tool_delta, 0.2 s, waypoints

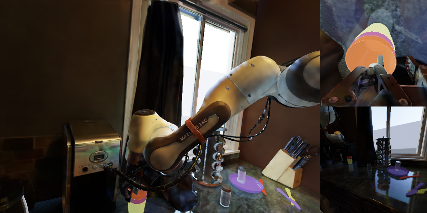R -77 403 569, -10 97 20, -50 12 -86, 40. Camera 523, 1 9 100, 100 -8 0

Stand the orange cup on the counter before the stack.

R500500500500500500460
